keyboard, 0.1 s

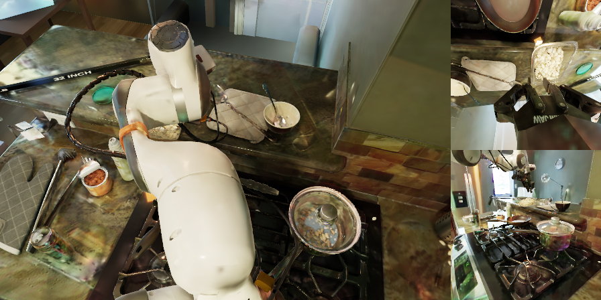R -113 587 613, -5 89 46, -97 -15 17, 36. Camera 896, 1 80 60, 100 -1 0

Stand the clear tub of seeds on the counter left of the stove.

> a1
